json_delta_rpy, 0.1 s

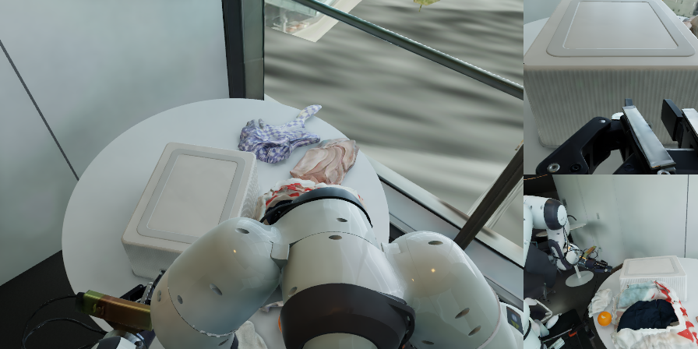R 492 326 163, 67 -65 -36, -70 -72 0, 33. Camera 60 336 969, 56 -33 -76, -51 -86 0

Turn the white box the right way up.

{"arm": {"position": {"x": 0.0, "y": -0.1, "z": -11.8}, "rotation": {"roll": 0.0, "pitch": 0.0, "yaw": 0.1}}}
